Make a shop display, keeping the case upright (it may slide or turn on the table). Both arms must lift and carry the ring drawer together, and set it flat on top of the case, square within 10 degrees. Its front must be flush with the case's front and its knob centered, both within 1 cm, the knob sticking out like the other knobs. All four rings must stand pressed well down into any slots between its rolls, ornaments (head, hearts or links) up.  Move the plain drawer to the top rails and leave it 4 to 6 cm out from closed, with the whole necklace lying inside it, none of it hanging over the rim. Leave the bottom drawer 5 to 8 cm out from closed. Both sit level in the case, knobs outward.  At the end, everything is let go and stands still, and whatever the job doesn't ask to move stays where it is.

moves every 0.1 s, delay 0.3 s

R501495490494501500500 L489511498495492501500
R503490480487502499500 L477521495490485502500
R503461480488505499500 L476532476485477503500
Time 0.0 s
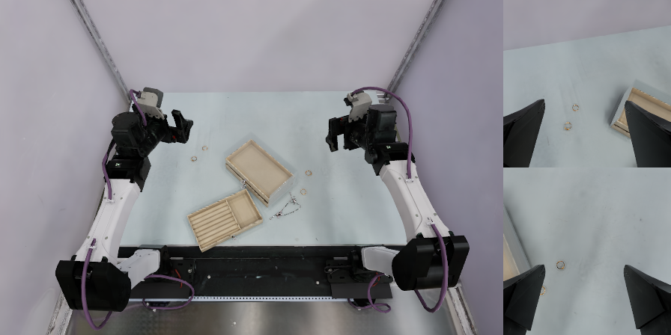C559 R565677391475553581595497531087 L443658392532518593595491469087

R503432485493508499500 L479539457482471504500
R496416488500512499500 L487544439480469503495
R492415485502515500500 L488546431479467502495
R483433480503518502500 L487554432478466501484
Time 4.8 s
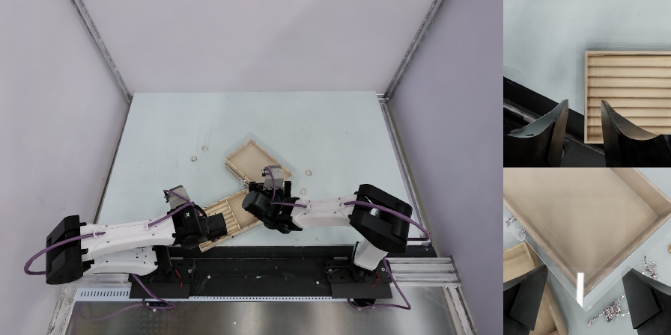C559 R510721361497551586600501503081 L447716330470575560589499546034

R493490526501478503500
R495490525501478502500
R496490524502478502500
R496490523502477502500
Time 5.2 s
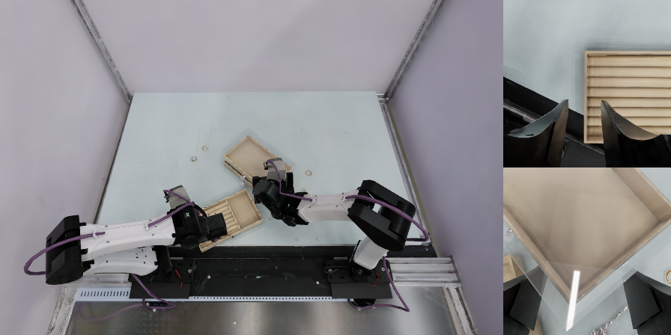C559 R513724369488554584599499515082 L447716330470575560589499546034

R497491523502477501500
R498491523503477501500
R498491523503477501500
R497491523503477501500
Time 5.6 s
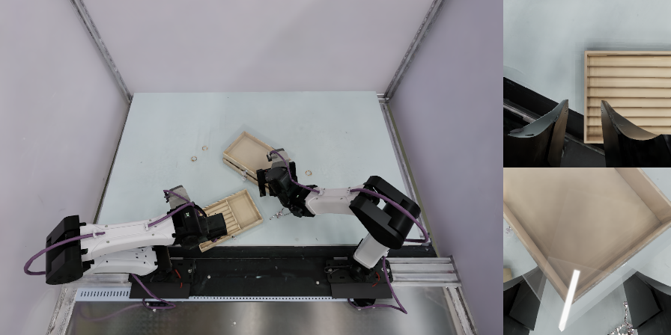C559 R515724377477555580596500528082 L447716330470575560589499546034

R497492525504478502500
R498492527504479501500
R499491528504482501500
R500491528504484500500
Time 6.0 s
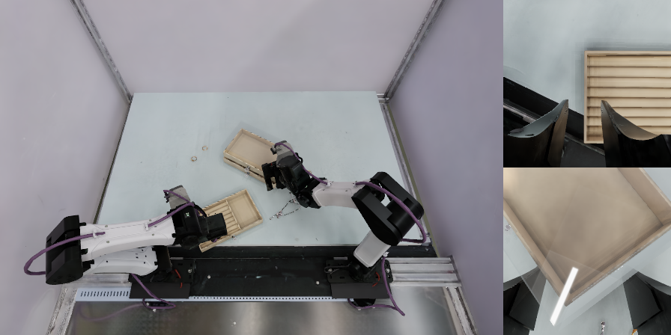C559 R518724382467556576592500540082 L447716330470575560589499546034

R501491524504487500500
R501490522504490500500
R500490516504493500500
R498490513504494500500
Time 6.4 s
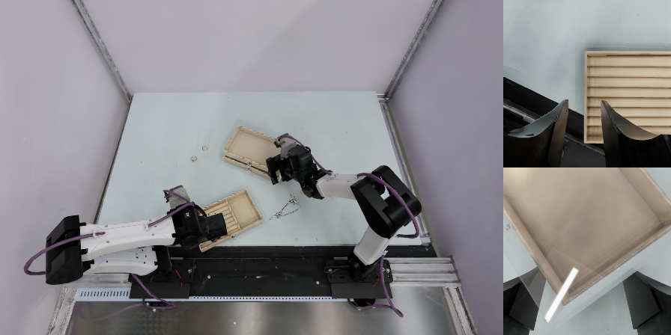C559 R520724390456555571586502551082 L447716330470575560589499546034

R498490510504495500500
R497490509504495500500
R497490509504496500500
R498491509504496500500
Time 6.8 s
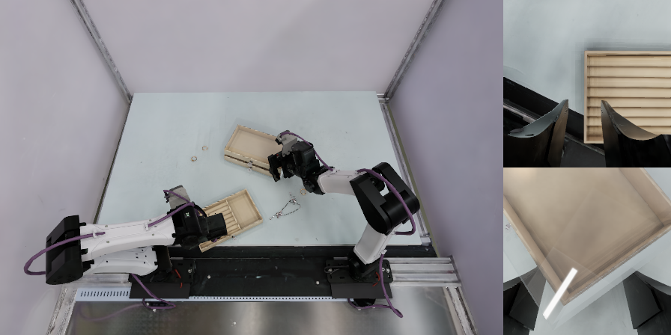C559 R521724392454555570584502554082 L447716330470575560589499546034

R497491509504496501500
R497491507503497501500
R496491505503498502500
R496492503503499502500
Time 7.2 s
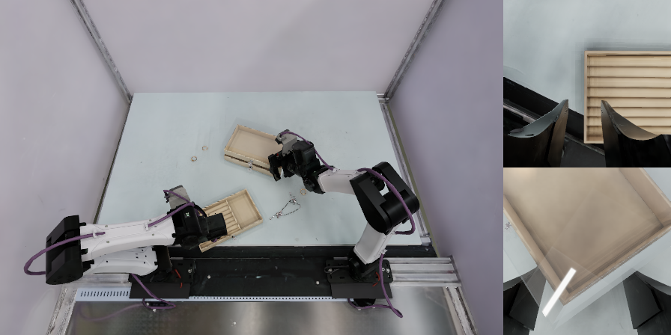C559 R521724393453555569583501556082 L447716330470575560589499546034

R496492503502500502500
R496492503502500502500
R496493503502500502500
R496493503502500502500
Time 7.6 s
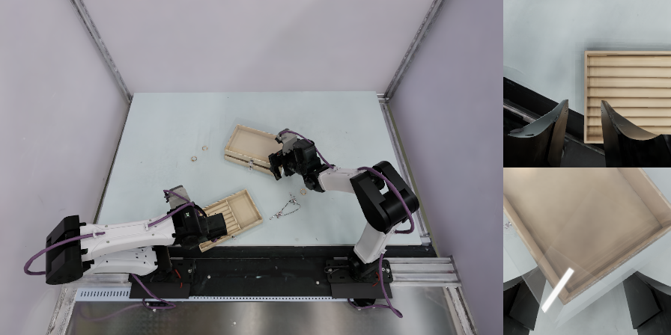C559 R521724394452555569582500557082 L447716330470575560589499546034

R497493503
R497494502
R497495502
R498495501
R498495501
R498495501
R498496501
R498496501
R498496501
R499497500
R499498500
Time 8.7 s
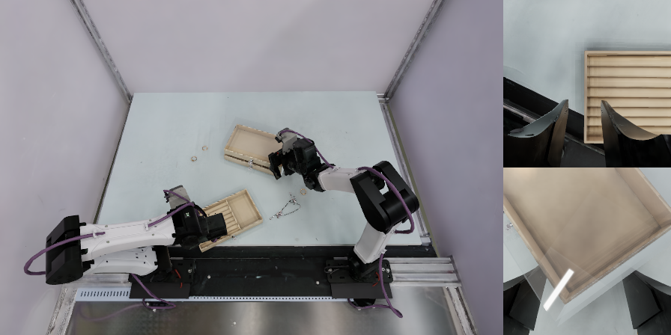C559 R521723394452554569582500557082 L447716330470575560589499546034

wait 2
R508503483497505499500
R516507467494510497500
R515509440489513493500
R515520416482514489500
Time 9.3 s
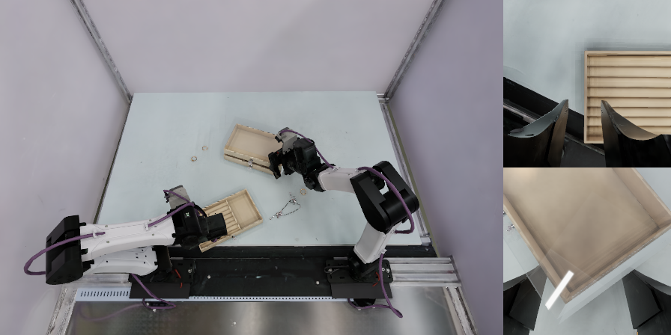C559 R521722395452553570582500557082 L447716330470575560589499546034

R501525408476513485479
R494529409472513482479
R479524426473512481461
R465513443477510482475
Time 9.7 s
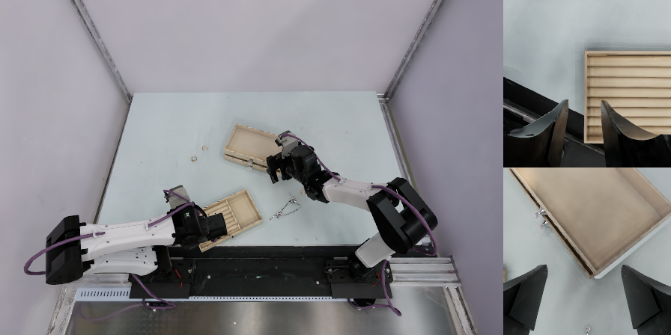C559 R517713382453550573585503553079 L447716330470575560589499546034

R469515461483509484480
R482529470486508483500
R508546476488507480500
R522548482490507480500
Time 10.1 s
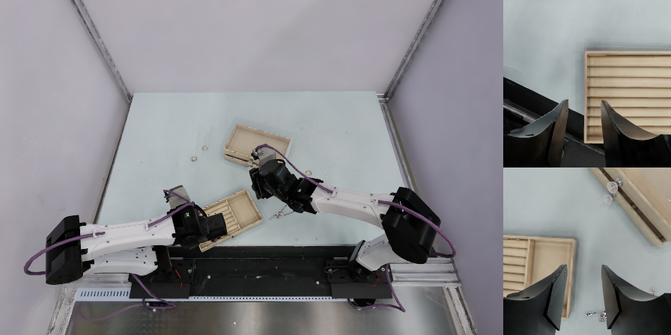C559 R497706362454560565585510552037 L447716330470575560589499546034

R527541488492506482500
R526534491494504484500
R525531493495503484500
R524531493495503484500
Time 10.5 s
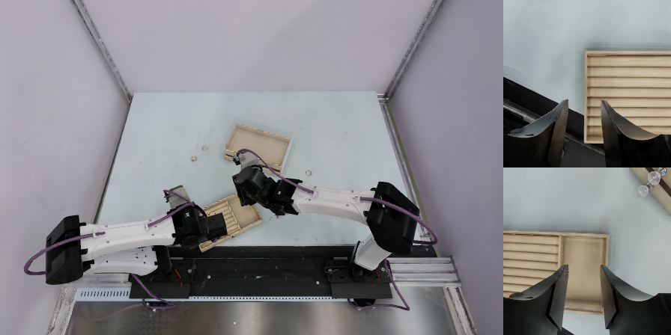C559 R489708356457566561586510549035 L447716330470575560589499546034

R524531493495503484500
R524531493495503485500
R522528493495502486500
R519521494496501489500
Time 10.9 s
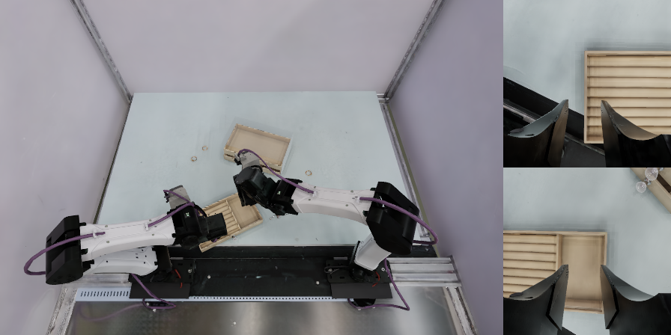C559 R490709356459567562587510548035 L447716330470575560589499546034

R515514494497501492500
R511509496498500494500
R507507497499500496500
R504505498
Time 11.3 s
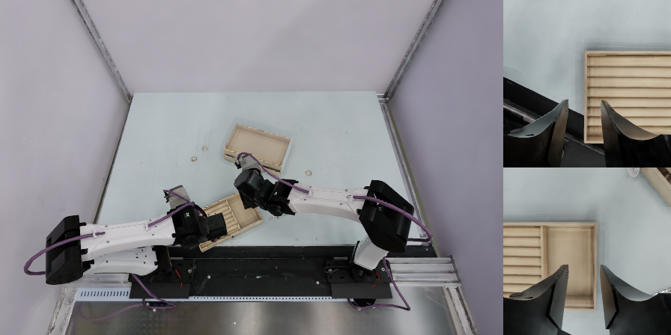C559 R494714356466572560589503546035 L447716330470575560589499546034

R502504498
R501503499
R501502499
hold
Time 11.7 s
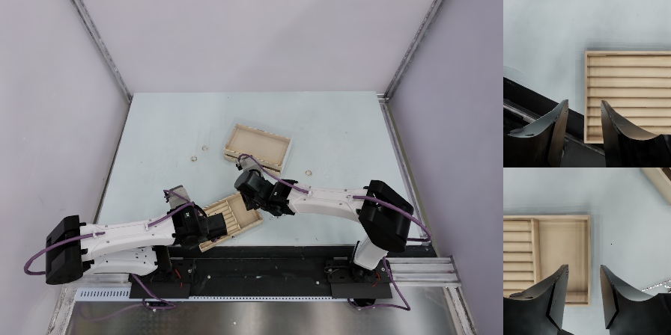C559 R496715355469574560589500545035 L447716330470575560589499546034

hold
hold
hold
hold
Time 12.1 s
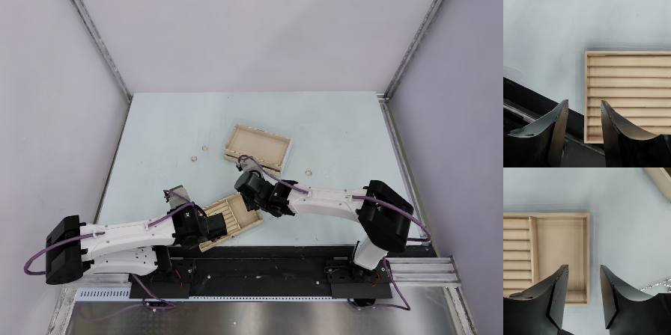C559 R496716354470574560589500545035 L447716330470575560589499546034

R496505504501500503500 L506509502501500497500
R493510508503500506500 L513518504502500494500
R495520508502500505500 L510528503502500496500
R496525507501500503500 L506533502501500498500
R496523505501500502500 L501529500500500501500
R498519504500500501500 L499524499500500501500
R497509505 L501514500
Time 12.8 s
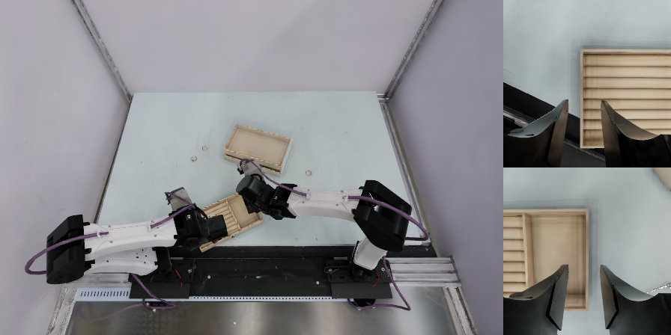C559 R497721354470574560589500545035 L448721331472575560589497546034

R496501505501500503500 L501509500
R495497506501500503500 L502505501
R496496505501500503500 L502504500
R496496505 L501504500
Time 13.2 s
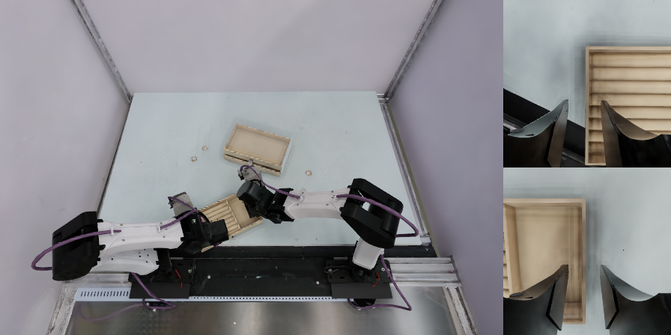C559 R498728354471576559589499545035 L447727330470574559589500546034

R496497505 L500503500
R497497504 L500503500
R498497504
R499498502
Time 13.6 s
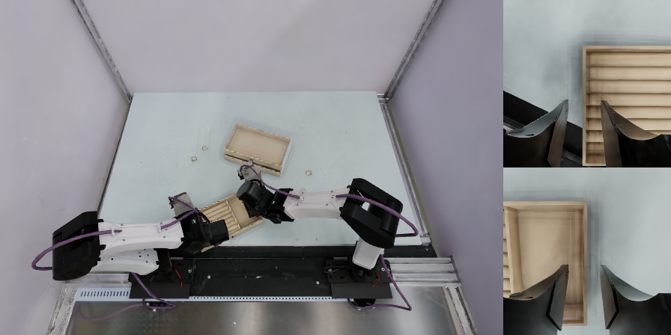C559 R497728354471575559589499545035 L447728330470575560589499545034

R499499501
hold
R498499499
hold
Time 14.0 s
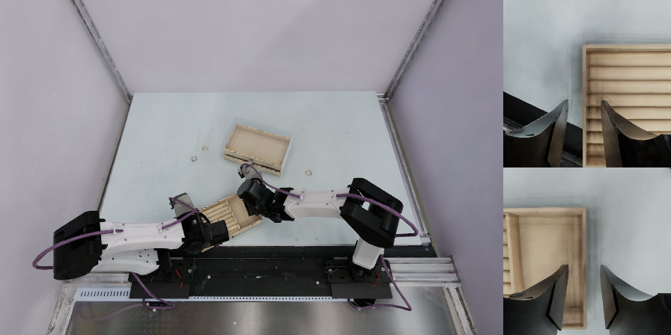C559 R497728355470574560590500545035 L448728330470575560589499545034

R499500499500500500465 L499500500500500500466
R499499500500500500465 L499500500500500500466
R499500500500500500478 L499500500500500500478
R498500499
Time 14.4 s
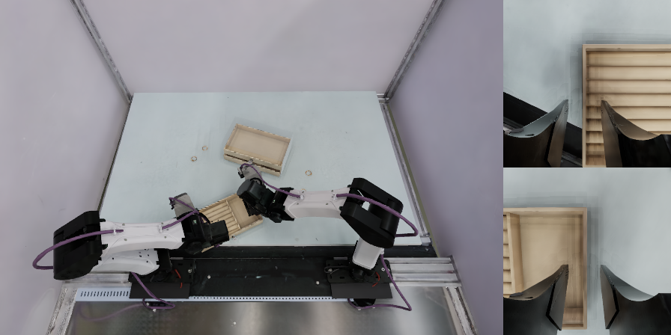C559 R497728355470574560589500545029 L448728330470575560589499545028

R498499499
hold
R501501498499500499497 L497499499499500502497
R504503497498500498497 L493499498499500504497
R507498495498500496497 L490492497498500505497
R509494494497499495497 L487486496498501507497
R511482494496499494497 L488473498497502508497
R514472494496498493497 L489462499497503508497
R519458499497499493497 L498449506497507507497
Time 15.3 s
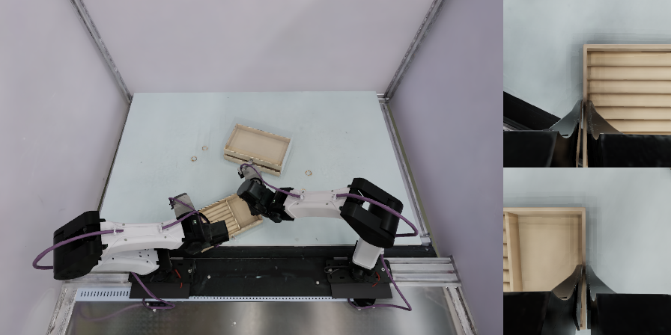C559 R497728355470574560589500545004 L447728330470574560589500545004

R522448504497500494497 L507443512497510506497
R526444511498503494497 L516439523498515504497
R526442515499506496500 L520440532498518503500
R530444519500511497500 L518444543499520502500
